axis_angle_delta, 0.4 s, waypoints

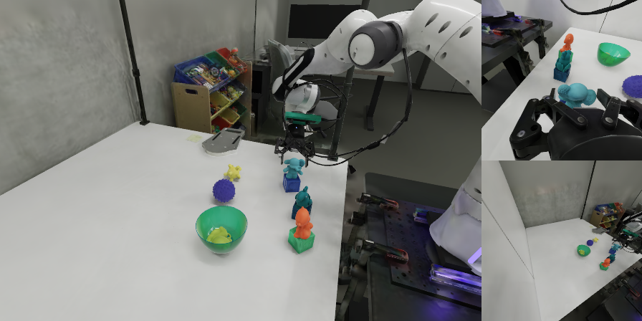R 446 -250 112, -19 84 -51, 96 27 8, 88. Camera 355 572 641, 29 -79 -53, -94 -35 0

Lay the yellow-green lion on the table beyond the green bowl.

position: 2.5 1.2 8.3; rotation: -0.90 -0.27 0.35 4.8; gripper: 6.3
